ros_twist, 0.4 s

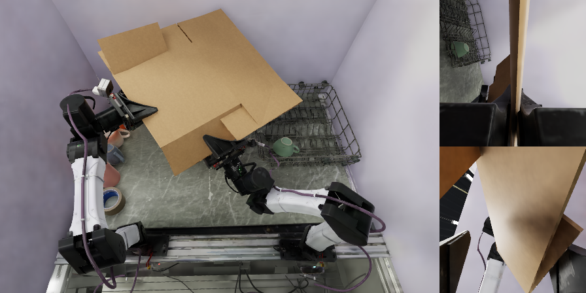R 236 64 348, 74 56 38, 28 26 -92, 90. L 301 220 420, 66 -75 -2, -18 -19 97, 3. Camera -178 9 956, 55 2 -83, 3 -100 0

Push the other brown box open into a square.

right_twist: {linear: {x: -0.012, y: -0.009, z: 0.033}, angular: {x: -0.11, y: 0.10, z: -0.01}}
right_gripper: {position: 0.092}
left_twist: {linear: {x: 0.000, y: 0.000, z: 0.000}, angular: {x: 0.00, y: 0.00, z: 0.00}}
left_gripper: {position: 0.000}
